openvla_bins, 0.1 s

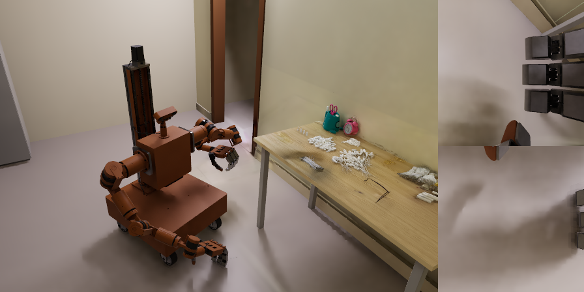R -108 728 2120, -47 88 6, -88 -46 -16, 114, tips -128 -30 147, -226 -162 112, -205 -195 101, -176 -221 95. L 46 180 2603, 5 90 44, 99 -9 9, 26, tips -136 65 123, -124 96 122, -99 121 122, -75 145 110. Base. Camera 987, 0 -88 -47

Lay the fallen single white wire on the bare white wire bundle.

128 128 128 128 128 128 255 128 128 128 128 128 128 128 128 128 128 128 128 128 128 128 128 128 128 52 128 128 128 128 128 128 128 128 128 128 128 128 124 127 129
